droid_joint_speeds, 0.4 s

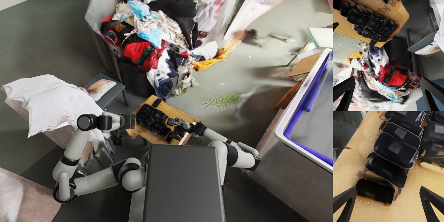R joints -21 50 -50 -126 9 37 -33, 383 5 83, 16 63 -76, 98 -15 9, 88. L joints 52 83 117 -136 26 -66 -91, 272 246 371, 56 -2 -83, 0 100 -3, 90. Camera -198 22 1186, 55 2 -83, 6 -100 2

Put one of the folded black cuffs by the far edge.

[0.48, -0.05, 0.26, -0.40, 0.30, 0.69, 0.64, 0.00, 0.00, 0.00, 0.00, 0.00, 0.00, 0.00, 0.00, 0.01]
